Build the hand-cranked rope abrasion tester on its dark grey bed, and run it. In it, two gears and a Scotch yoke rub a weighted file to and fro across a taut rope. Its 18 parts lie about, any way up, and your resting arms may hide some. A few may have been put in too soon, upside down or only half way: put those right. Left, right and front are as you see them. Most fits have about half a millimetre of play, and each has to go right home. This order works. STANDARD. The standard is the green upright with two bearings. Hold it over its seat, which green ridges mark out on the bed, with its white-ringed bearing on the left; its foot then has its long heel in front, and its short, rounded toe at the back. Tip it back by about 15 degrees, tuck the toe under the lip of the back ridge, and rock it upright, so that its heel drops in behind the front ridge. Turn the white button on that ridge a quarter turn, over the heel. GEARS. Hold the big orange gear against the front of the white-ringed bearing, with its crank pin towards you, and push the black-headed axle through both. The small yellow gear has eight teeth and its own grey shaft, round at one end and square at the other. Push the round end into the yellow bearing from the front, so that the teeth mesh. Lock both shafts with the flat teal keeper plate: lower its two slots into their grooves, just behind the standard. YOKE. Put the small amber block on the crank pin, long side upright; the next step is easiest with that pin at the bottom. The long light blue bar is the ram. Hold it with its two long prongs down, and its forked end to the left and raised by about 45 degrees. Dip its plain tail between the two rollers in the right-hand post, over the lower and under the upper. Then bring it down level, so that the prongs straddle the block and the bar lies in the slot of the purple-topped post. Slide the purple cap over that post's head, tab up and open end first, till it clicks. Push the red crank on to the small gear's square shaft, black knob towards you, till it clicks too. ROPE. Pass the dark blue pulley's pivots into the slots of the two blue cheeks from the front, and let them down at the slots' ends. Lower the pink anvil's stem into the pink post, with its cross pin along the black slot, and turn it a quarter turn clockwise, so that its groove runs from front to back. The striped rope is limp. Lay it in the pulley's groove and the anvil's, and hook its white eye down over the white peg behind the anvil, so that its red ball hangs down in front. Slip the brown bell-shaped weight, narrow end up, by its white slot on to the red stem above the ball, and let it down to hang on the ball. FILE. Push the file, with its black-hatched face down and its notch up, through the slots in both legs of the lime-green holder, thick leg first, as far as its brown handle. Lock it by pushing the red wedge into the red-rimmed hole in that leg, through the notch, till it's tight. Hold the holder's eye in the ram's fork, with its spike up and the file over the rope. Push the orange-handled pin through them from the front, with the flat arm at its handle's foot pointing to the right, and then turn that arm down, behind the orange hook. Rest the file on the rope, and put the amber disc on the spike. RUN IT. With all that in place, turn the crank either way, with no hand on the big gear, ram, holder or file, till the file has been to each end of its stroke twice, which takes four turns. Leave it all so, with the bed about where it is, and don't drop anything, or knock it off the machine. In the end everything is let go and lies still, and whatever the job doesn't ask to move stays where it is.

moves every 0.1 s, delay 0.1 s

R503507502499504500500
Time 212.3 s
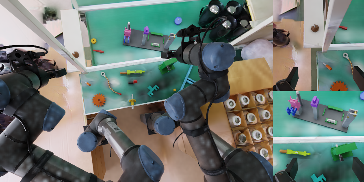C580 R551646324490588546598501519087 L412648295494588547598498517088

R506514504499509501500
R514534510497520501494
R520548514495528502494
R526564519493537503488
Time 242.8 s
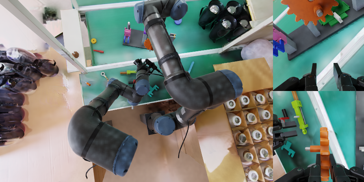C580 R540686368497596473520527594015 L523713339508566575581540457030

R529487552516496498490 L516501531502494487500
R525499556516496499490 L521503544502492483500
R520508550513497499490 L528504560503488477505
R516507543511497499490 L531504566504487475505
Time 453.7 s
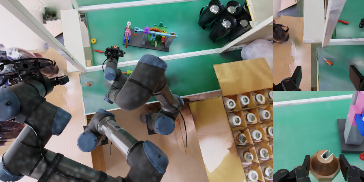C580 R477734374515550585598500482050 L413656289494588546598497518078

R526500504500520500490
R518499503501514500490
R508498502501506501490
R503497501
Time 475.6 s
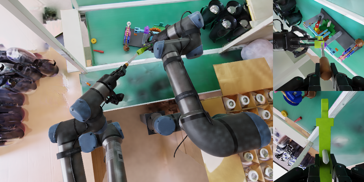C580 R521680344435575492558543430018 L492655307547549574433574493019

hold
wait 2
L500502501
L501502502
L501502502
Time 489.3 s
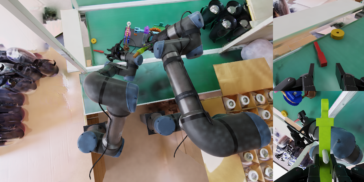C580 R521680344435575492558543430018 L454739365423551538544499590037

L475511509499501501509
L469515511499501501505
L471516511
L478513510
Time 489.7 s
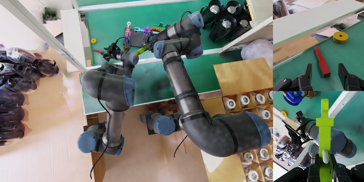C580 R521680344435575492558543430018 L445743369422550539544500590046

L487509507
L490507505
L496503502
L498502501
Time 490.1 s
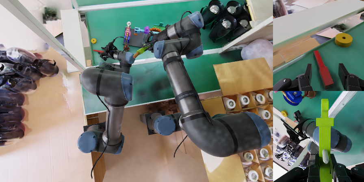C580 R521680344435575492558543430018 L441746371422550539544500590046

L500501500499500499471
L500501500499500499471
L500500500500500500472
L500499500501500500487
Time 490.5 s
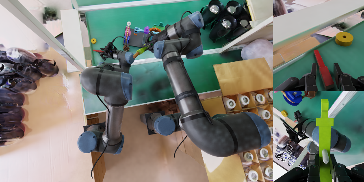C580 R521680344435575492558543430018 L441746371423551538544500590017

hold
hold
hold
hold
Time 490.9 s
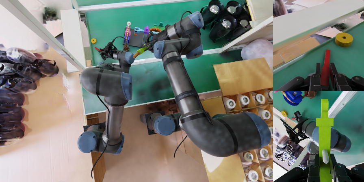C580 R521680344435575492558543430018 L441746371423550538544500590017

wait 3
L505499498
L510499495
L509500495
L504500498
L500500500500500500483
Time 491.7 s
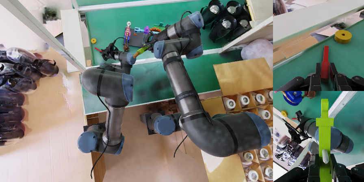C580 R521680344435575492558543430018 L443746369423551539545500590017

L500500500500500500483
L500500500500500500484
L500500500500500500487
L500500500500500500487
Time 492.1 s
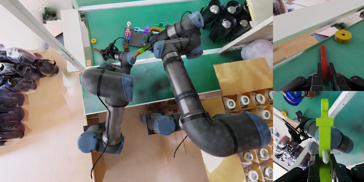C580 R521680344435575492558543430018 L443746369423551539545500590013

L500500500500500500487
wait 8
L501492499
L502484497
L506472489499501501490
L510468483499503502490
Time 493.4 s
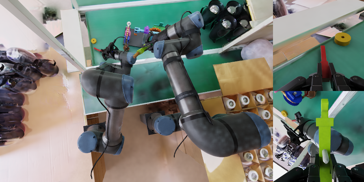C580 R521680344435575492558543430018 L444741368423551539545500589013

L519471464497508503490
L526478450497513504490
R501503503498502497490 L533482435495517505490
R503506505497504494490 L535482432495519506490
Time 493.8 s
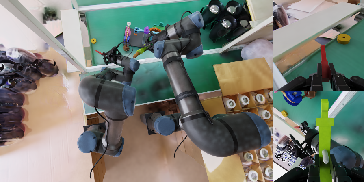C580 R521680345435576492558542430018 L453732352426549547556506582013

R505513512494508486490 L538481430495519506490
R507518515493511481490 L540481431495519506490
R508522519491514476490 L550476441495518506490
R509523519491514476490 L557472450495517506490
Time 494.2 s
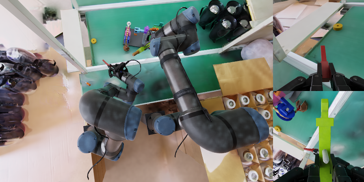C580 R524686350452587493555524420018 L468725327436547560574516566013

R508521518491513478490 L567466471497514505490
R508519517492512480490 L570464484497512504490
R506513511494509486490 L574461500498509503490
R504509508496506490490 L574461505498508502490
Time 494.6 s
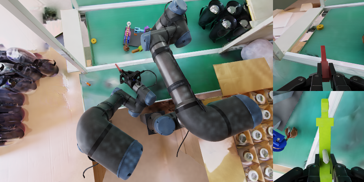C580 R526692356474596489546502411018 L493713320444547568582523552013

R501504503498502496490 L574462509499507502490
R500502502 L573462509498507502490
L565466509498507502490
L558470510498506502490
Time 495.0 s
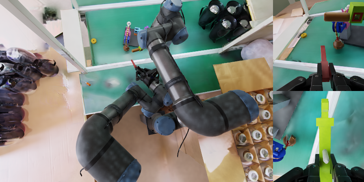C580 R527693356477597488544499410018 L516700323448547572585526545013

L539480515499504501490
L526485521
L509493522
L503496520
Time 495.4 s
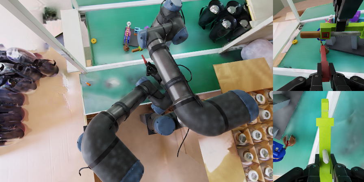C580 R527693356477597488544499410018 L530692330451547573587527541013

L499500511
L499501505
hold
hold
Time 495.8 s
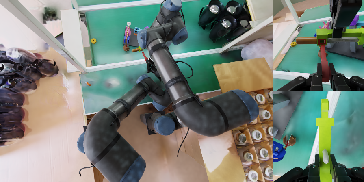C580 R527693356477597488544499410018 L530692332451547573587527541013

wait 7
L499499503499501501490
L498497506
L497497508498500500490
L497497508
L497498507
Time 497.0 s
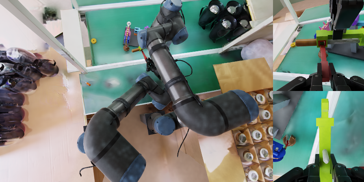C580 R527693356477597488544499410018 L529692334451548572587528540013

L498497505
L499498504
L499499504
L499499504
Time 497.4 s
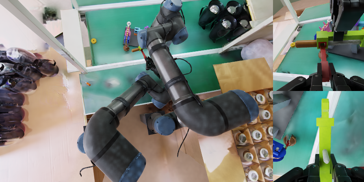C580 R527693357477597488544500410018 L528692336451549572587528540013

L499498504
L499499502
L499499502
L500499502
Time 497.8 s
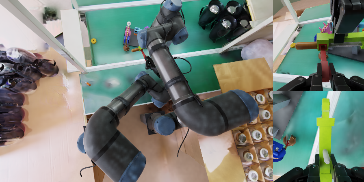C580 R527693356477597488544499410018 L528691337451548572587528540013

L500499502
L500499502
hold
hold
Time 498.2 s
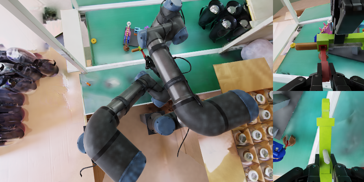C580 R527693356477597488544499410018 L527691337451548572587528540013

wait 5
L499500502
L498500504
L497500506
L497500507
L497499509
L496499510501500501490
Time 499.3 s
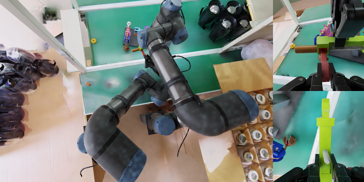C580 R527693356477597488544499410018 L526691339451548572587528540013

L497500507
L497500506
L497499506
L497499506
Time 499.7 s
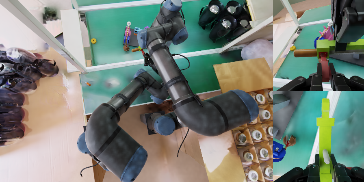C580 R527693357477597488544499410018 L525691342450547573587529540013

L498499505
L499499504
L499499504
L498499504
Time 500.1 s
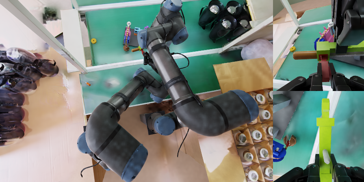C580 R527693357477597489544500410018 L525691344450547573587529540013

L500500500
R500501498 L500500500
R500501497
R500501498
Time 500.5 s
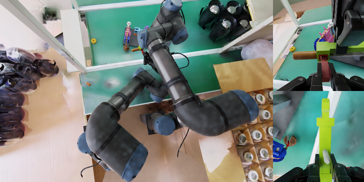C580 R527693357477597489544500410018 L525691344450547573587529541013

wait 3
L499500500
L499499500
L498499501
L498499502
L497499503
R500501498 L497499504
R500501498 L497499504
